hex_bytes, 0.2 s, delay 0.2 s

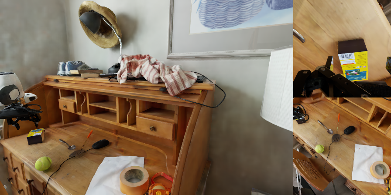R -703 348 807, -7 95 31, -95 3 -31, 89. Camera 478, 0 20 98, 100 0 0

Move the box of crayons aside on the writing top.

7BA7F78627E07C07C700A
